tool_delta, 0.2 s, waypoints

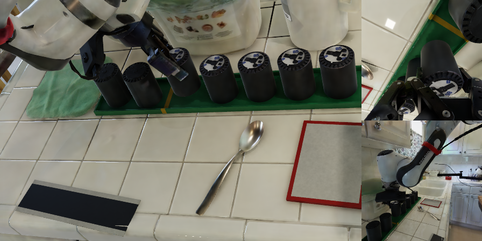R -207 616 749, 34 94 9, -27 1 96, 61. Camera 708, -23 70 68, 95 31 0

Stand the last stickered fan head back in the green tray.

R506500515499502500459
